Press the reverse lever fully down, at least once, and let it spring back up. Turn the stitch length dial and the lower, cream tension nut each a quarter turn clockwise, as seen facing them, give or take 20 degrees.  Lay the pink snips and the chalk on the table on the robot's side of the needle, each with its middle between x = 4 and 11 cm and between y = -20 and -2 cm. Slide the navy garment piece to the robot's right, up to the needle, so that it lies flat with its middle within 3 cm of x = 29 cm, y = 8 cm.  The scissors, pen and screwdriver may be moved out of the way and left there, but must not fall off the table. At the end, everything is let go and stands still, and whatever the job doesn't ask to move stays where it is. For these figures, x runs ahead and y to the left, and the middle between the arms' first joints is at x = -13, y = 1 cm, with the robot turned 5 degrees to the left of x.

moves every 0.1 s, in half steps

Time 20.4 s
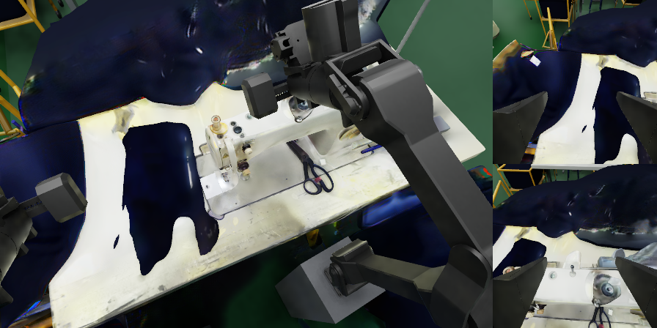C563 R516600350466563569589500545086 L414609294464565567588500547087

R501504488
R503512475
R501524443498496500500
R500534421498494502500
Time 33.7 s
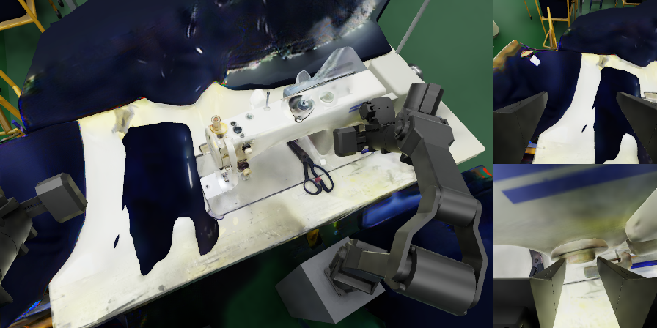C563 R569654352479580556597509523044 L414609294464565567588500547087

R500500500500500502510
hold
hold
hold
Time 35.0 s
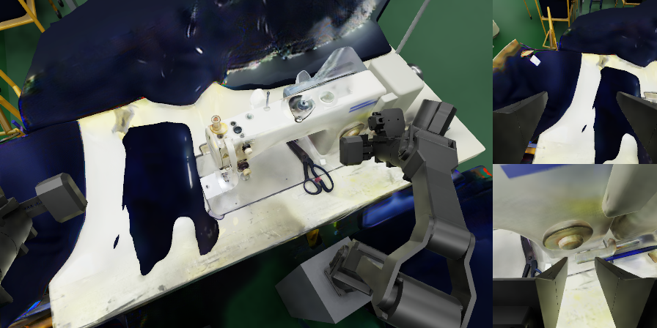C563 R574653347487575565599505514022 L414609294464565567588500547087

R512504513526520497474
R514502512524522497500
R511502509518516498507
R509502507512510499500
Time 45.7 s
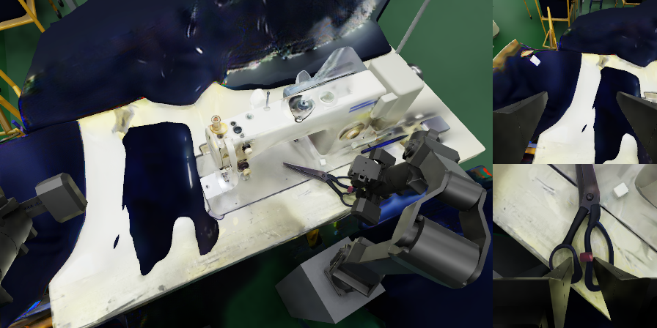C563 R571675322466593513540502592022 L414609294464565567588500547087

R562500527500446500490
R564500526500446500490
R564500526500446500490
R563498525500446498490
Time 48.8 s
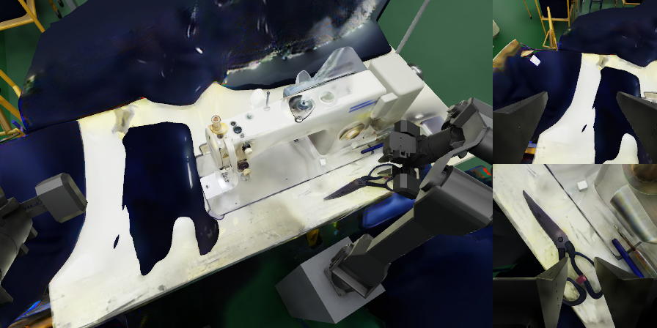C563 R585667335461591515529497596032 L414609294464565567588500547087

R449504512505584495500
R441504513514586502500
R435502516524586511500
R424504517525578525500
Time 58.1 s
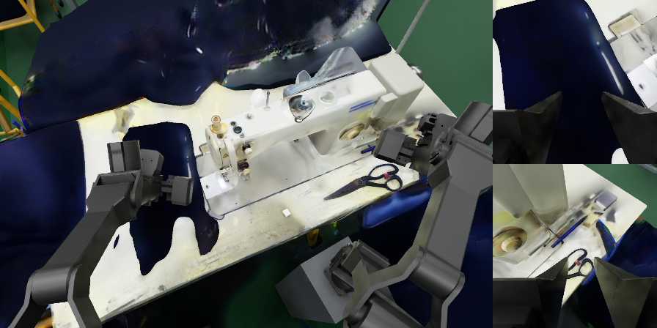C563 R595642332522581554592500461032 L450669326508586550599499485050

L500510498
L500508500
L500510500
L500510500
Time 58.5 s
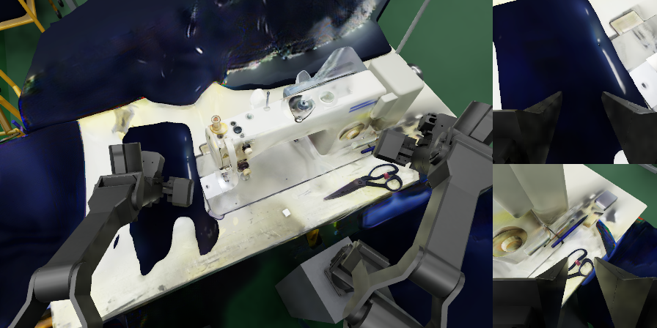C563 R595642332522581554592500461032 L450671326508586550599499485050

L500512500
L502510500
L500510498
L500510500
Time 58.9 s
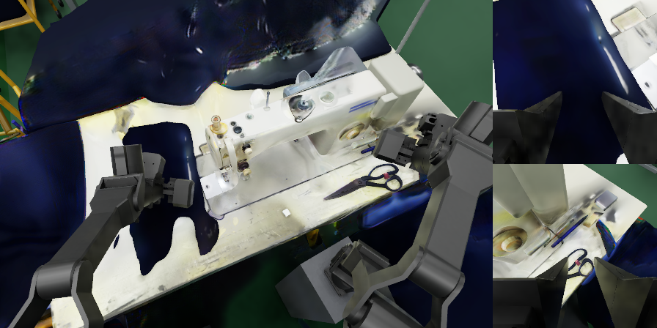C563 R595642332522581554592500461032 L450672326508586550599499485050

L500508500
L500510500
L500510500
L500510500
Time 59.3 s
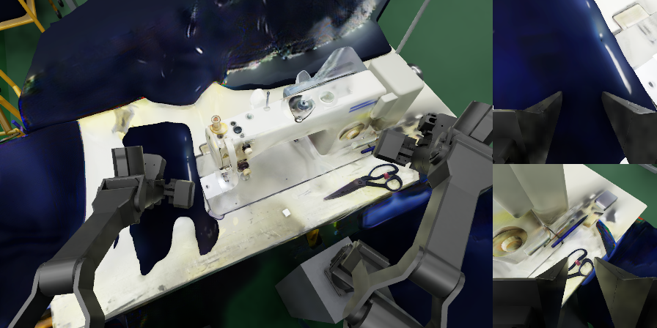C563 R595642332522581554592500461032 L450674326508586551599499485050

L500510498
L500512498
L500500500
L500500500
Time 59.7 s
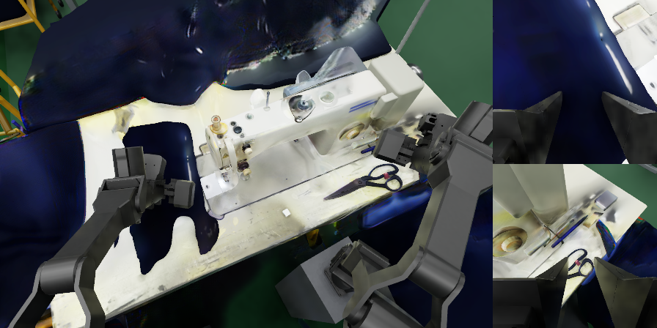C563 R595642332522581554592500461032 L450674327508586551599499485050

L502504498
L500504498
L500504498
L500506498
L502506498
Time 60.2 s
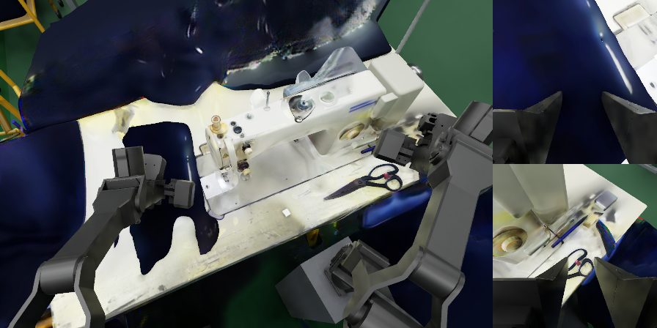C563 R595642332522581554592500461032 L450674326508586551599499485050

L503504508
L504502518
L508500533
L509500543
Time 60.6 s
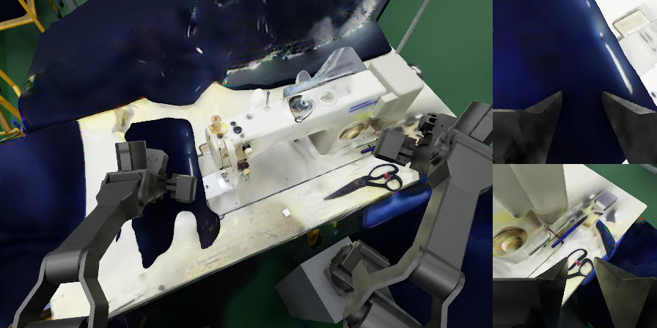C563 R595642332522581554592500461032 L451674331509586551599499485050

L510500535
L507504523
L503488512
L502476504
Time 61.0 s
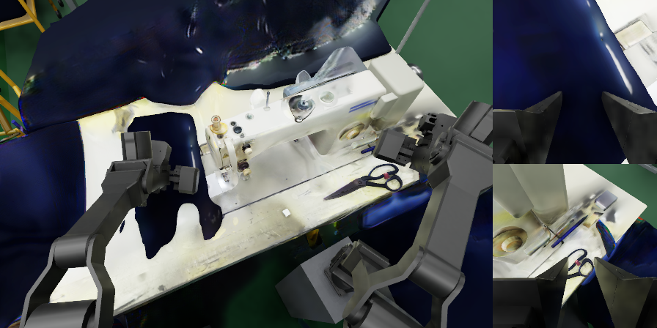C563 R595642332522581554592500461032 L452674335509586550599499485050

L500470500
L500462502
L500474502
L500488502
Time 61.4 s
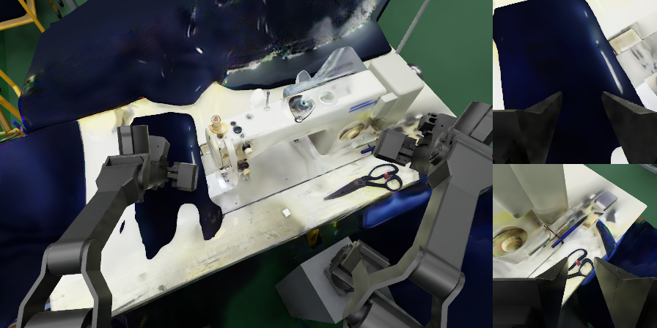C563 R595642332522581554592500461032 L452669335509586550599499485050

L498498502
L498498502
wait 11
L503492488502500500500
L509486477
L531478444508506499500
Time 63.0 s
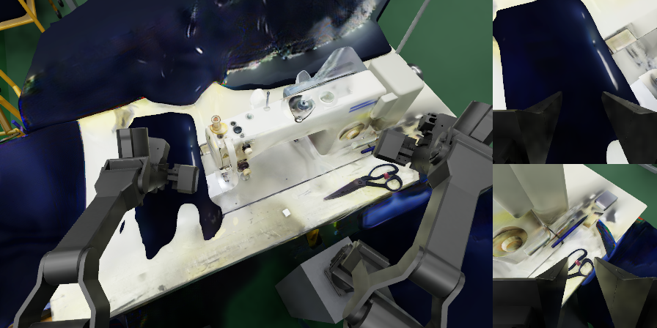C563 R595642332522581554592500461032 L453667331509585551599499484050

L550474417514510496500
L575478402520514496500
L589482403523516493500
L604488415527516493460
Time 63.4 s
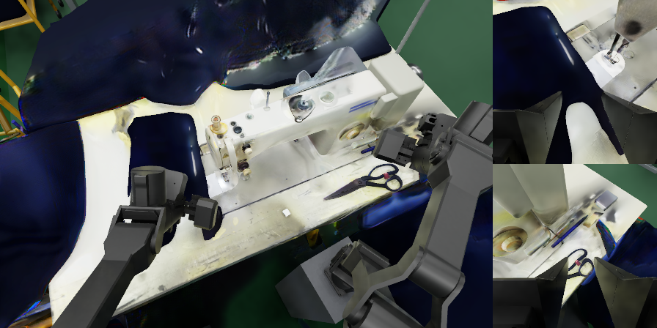C563 R595642332522581554592500461032 L469663313517577562597499474043

L608492426527516493460
L615498454527516491464
L620500475525514491486
L624502505525510491500
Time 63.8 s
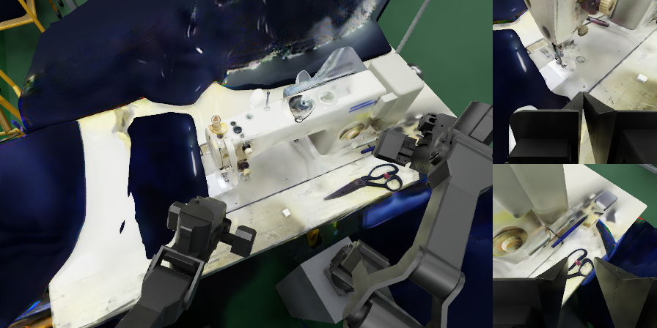C563 R595642332522581554592500461032 L492662306528563572593500464000

L625506521523508491500
L622506544521504491500
L622504558519502492500
L619506568517500492500
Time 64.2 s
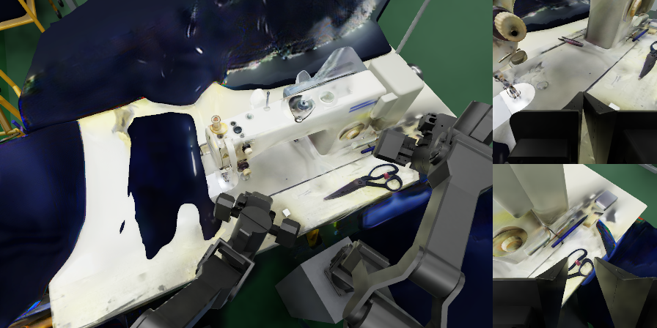C563 R595642332522581554592500461032 L517664315533551580592501461000

L620506572517498492500
L608506577517496494500
L596506579517496494500
L567508585515494494500
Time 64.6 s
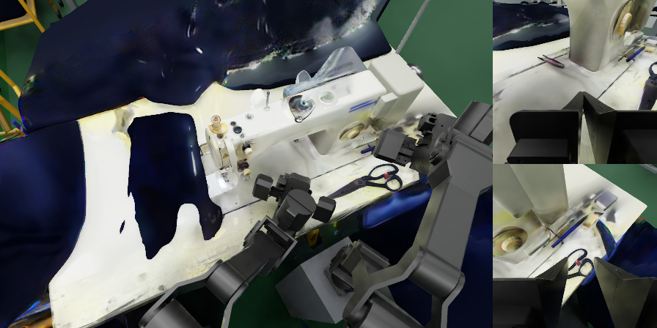C563 R595642332522581554592500461032 L537666331533539586593501464000

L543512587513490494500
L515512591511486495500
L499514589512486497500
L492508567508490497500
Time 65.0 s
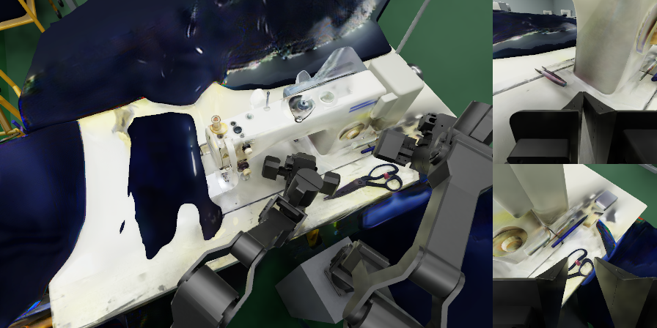C563 R595642332522581554592500461032 L540670348527532591596501472000

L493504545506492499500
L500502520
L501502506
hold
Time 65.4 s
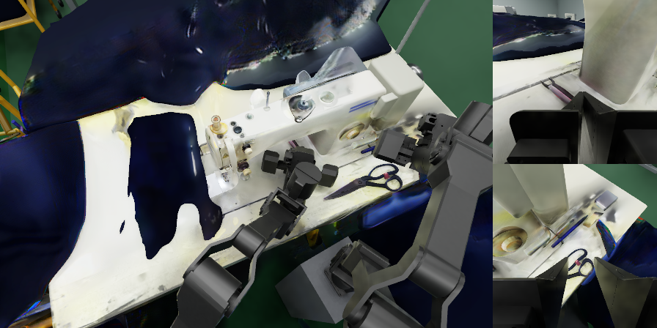C563 R595642332522581554592500461032 L540670352524530592597501474000

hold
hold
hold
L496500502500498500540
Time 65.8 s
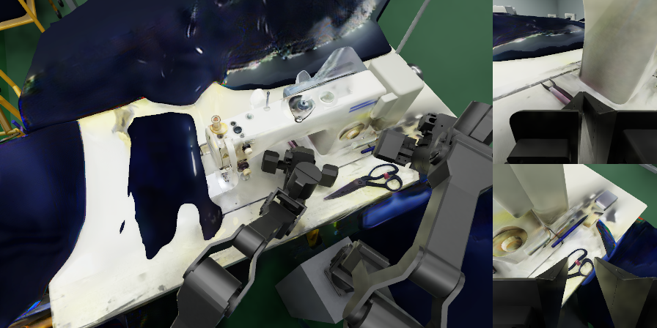C563 R595642332522581554592500461032 L540670352524530592597501474004

L492504503498498500540
L493504505498496498540
L493508505498496500525
L491508505498496500507
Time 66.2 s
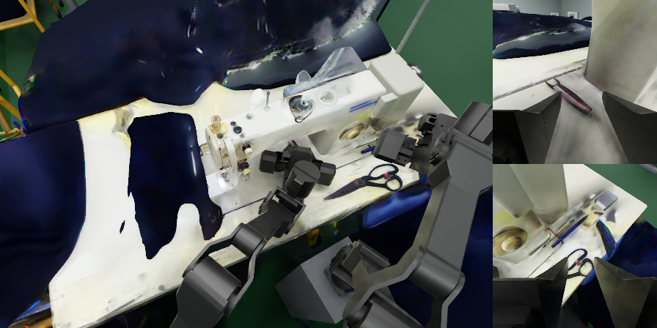C563 R595642332522581554592500461032 L538671353522531593597501477053

L491506505498496500500
L495504505
L495504505500496500500
L496500502
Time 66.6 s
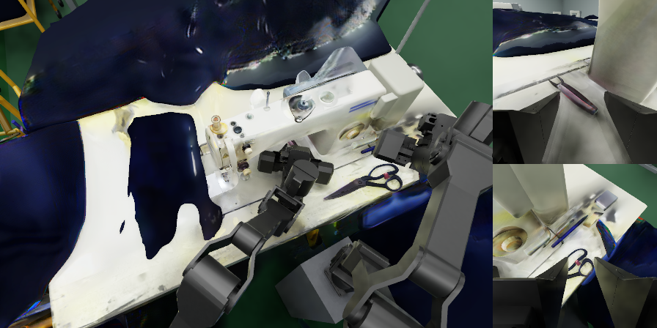C563 R595642332522581554592500461032 L537672354520532593598502479055

hold
hold
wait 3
L502504504498502500500
L505510507494504501500
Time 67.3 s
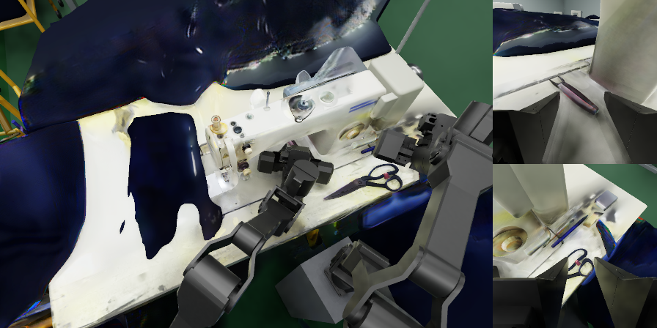C563 R595642332522581554592500461032 L537673354520532593598501479055

L506514515492506501500
L504518518490506503500
L504510516494504501500
L505506511496502500500
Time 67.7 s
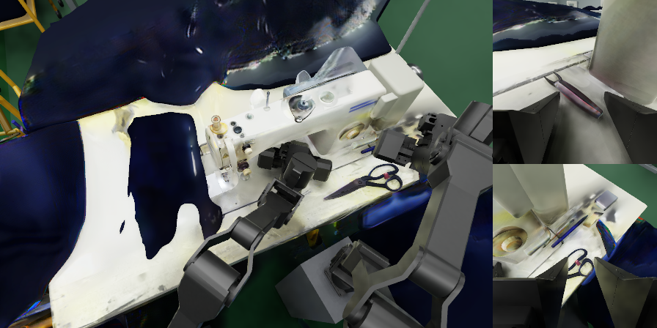C563 R595642332522581554592500461032 L537675357522537590597501476055

L503504506498500500460
L502498504500500500460
L502502500498500500467
L500500500500500500488
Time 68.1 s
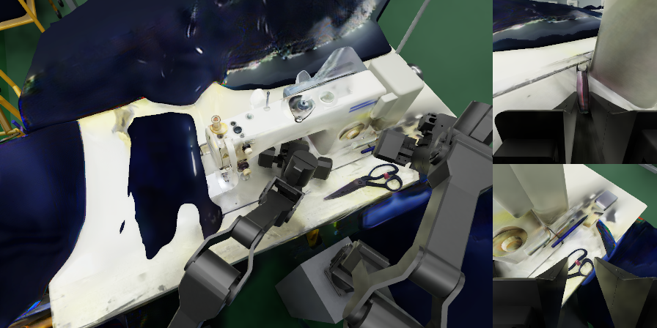C563 R595642332522581554592500461032 L538675358522538590597501476012

hold
hold
hold
L500498496500500500504
